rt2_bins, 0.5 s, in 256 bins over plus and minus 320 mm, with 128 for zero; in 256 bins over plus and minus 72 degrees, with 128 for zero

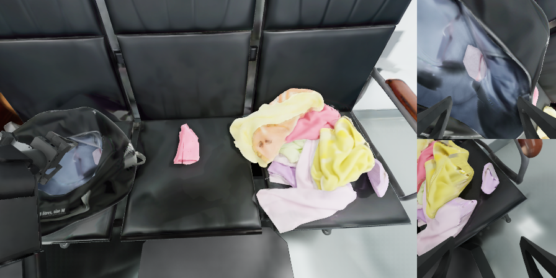R 218 -503 234, 65 -20 -73, -49 -85 -20, 82. L 458 443 208, 57 -3 -82, 64 -61 47, 83. Base. Camera 219 24 695, 51 0 -86, 0 -100 0

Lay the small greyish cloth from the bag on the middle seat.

0 128 128 128 128 128 128 42 141 129 96 123 142 131 40 128 128 128
